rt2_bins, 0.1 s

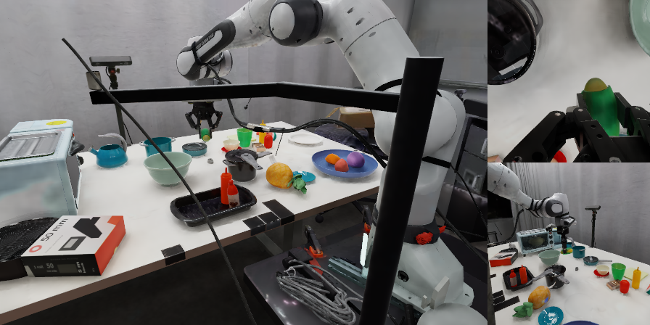R 709 169 144, -2 -1 -100, 48 88 -2, 36. Camera -338 570 485, 82 -44 -38, -48 -88 0

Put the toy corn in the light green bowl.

0 125 139 129 128 128 128 255
